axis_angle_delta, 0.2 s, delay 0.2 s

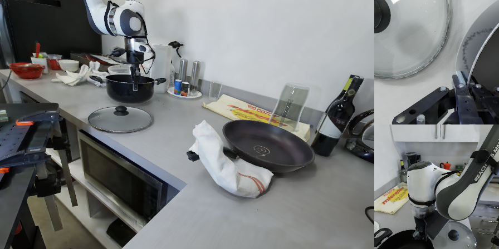R 483 356 98, 0 -1 -100, 2 100 -1, 4. Camera 309 -514 352, 44 79 -43, 90 -42 13

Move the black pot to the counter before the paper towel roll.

position: 0.0 0.3 -1.2; rotation: 0.45 0.45 0.77 1.1; gripper: 0.0
